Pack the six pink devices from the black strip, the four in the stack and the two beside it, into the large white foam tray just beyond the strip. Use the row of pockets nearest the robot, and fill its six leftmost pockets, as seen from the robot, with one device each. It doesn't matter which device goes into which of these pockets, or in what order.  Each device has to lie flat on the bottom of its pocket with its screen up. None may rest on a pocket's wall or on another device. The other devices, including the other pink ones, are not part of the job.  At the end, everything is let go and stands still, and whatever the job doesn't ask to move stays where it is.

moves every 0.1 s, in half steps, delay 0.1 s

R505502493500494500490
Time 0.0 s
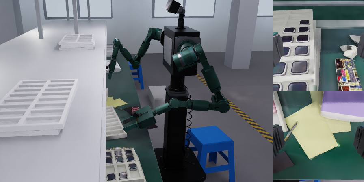C520 R438667805476597498491500600080e495645831 L482668579409540490488499599080e620643594

R508502483500490500490 L498496502
R518508466502478500495 L498496502
R526512451502468500500
R538516434504456498500
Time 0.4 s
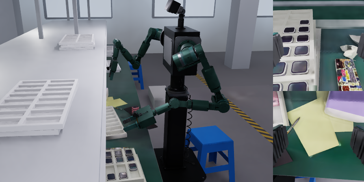C520 R441669800477597497479499598072e496646830 L482668579409540490488499599080e620643594

R549520421504446498500e506502501 L498498502
R554520418504442498500e504502500
R558522416504440498500
R558522418504440498500
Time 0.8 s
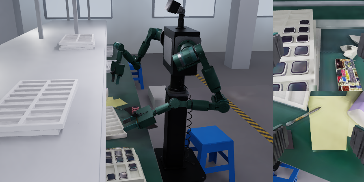C520 R453674784482598492442496581072e498647829 L482668579409540490488499599080e620643594

R562524418504438498500
R565524421504440498500
R567522423504438496500
R567522427504438496500e484492478
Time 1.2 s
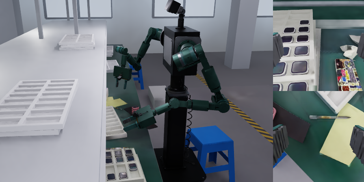C520 R467680767489599489411495546072e498647824 L482668579409539490488499599080e620643594

R564522429504438498500e482490478
R568524433504436498500
R568522435504436496500
R566522437504436496500
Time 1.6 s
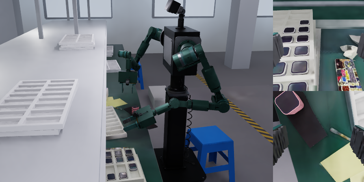C520 R481685753497599490400497498072e496646818 L482668579409539490488499599080e620643594

R563522441504438498500
R556526452504446498500
R547528459502454496500
R529540471500472498500e499498490
